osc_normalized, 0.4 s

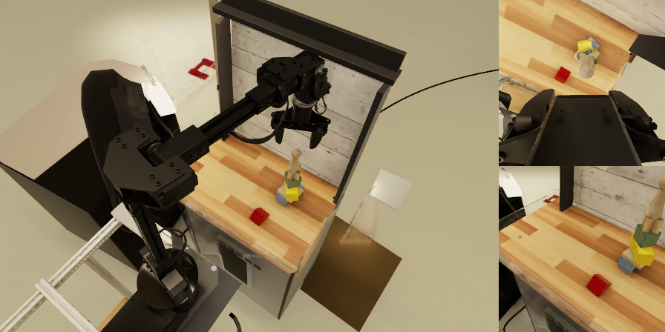R 309 -63 235, -2 1 -100, 44 -90 -2, 51. Camera -64 -225 717, 46 34 -82, 58 -82 -1

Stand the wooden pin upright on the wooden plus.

[0.003, -0.004, -0.004, -0.001, 0.002, -0.005, -0.99]
